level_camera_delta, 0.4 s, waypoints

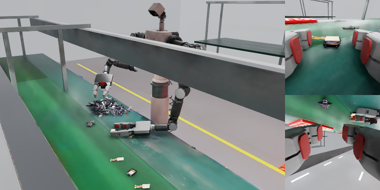R -338 686 1860, -5 36 -93, 100 -1 -6, 56. L -204 836 1576, -99 10 8, 8 3 100, 106. Base. Camera 855, 0 34 94, 100 0 0

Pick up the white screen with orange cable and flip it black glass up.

R500501501500500500499 L502501500500500501499 B500500500
